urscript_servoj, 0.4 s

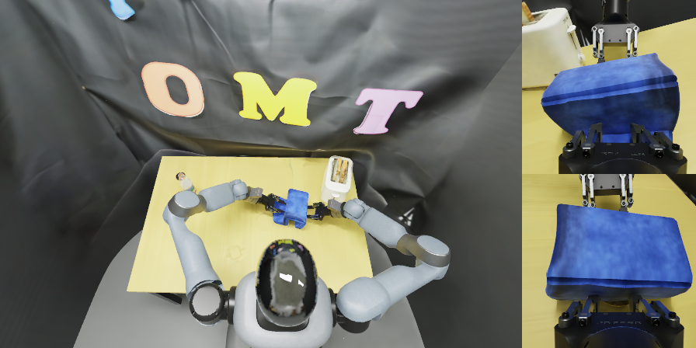R joints 6 30 -67 89 41 -2 -32, 499 -151 52, 26 66 -71, 96 -21 16, 39. L joints 154 63 -82 -70 -61 -20 36, 515 -47 66, -3 -79 -61, -97 18 -19, 39. Camera -94 38 1371, 53 3 -85, 2 -100 -2
servoj([0.1046, 0.5212, -1.1627, 1.5520, 0.7191, -0.0321, -0.5549]) # right
rq_move(158) # right
servoj([2.6813, 1.0983, -1.4323, -1.2175, -1.0651, -0.3488, 0.6203]) # left
rq_move(158) # left

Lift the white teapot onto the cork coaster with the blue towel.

servoj([0.1304, 0.5520, -1.1577, 1.5603, 0.7128, -0.0693, -0.5678]) # right
rq_move(157) # right
servoj([2.7039, 1.1298, -1.4058, -1.1651, -1.1194, -0.4303, 0.6404]) # left
rq_move(156) # left
